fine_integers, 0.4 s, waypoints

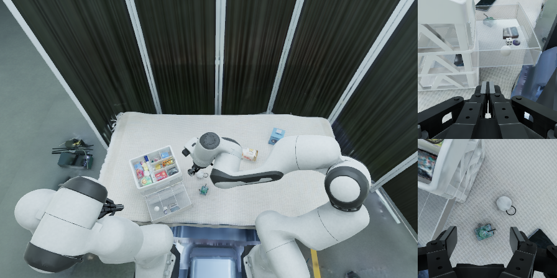R 358 59 234, 17 19 -97, 75 -66 0, 60. L 187 420 156, 31 -76 -58, -92 -38 0, 1. Camera -161 -24 1243, 56 3 -83, 3 -100 -2
35811,5890,23444,-27519,-12371,-3568,6007,18664,42024,15591,20028,-13389,10375,131

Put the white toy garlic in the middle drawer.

42095,5828,22416,-28413,-10447,-3845,6032,18668,42025,15593,20032,-13382,10383,22
